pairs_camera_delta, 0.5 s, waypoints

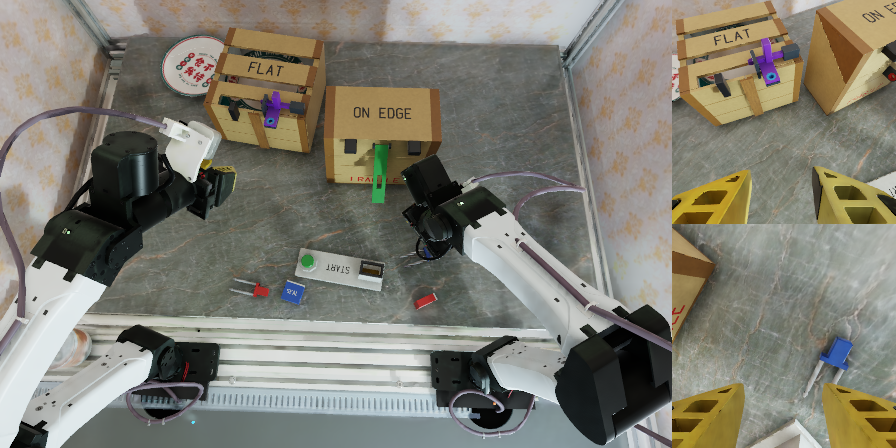R 173 5 794, 4 5 100, 59 80 -7, 48. L -193 -93 661, 39 -46 80, 88 46 -16, 37. Camera 844, -1 -32 -95

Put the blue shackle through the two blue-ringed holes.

R: position x=+26 y=+32 z=+7 rotation rx=-15.0 ry=-2.4 rz=+16.9 grip=-1 | L: position x=+0 y=+0 z=+0 grip=-1
